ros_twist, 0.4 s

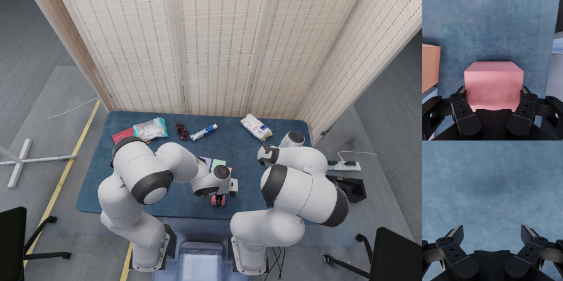R 357 -401 127, 0 0 -100, -98 19 0, 85. L 213 -88 53, 0 0 -100, -100 0 0, 64. Camera -162 -37 1231, 53 0 -85, 3 -100 2

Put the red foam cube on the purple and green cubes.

right_twist: {linear: {x: 0.000, y: 0.000, z: 0.000}, angular: {x: 0.00, y: 0.00, z: 0.00}}
right_gripper: {position: 0.085}
left_twist: {linear: {x: 0.006, y: 0.002, z: 0.130}, angular: {x: 0.01, y: -0.01, z: -0.04}}
left_gripper: {position: 0.024}
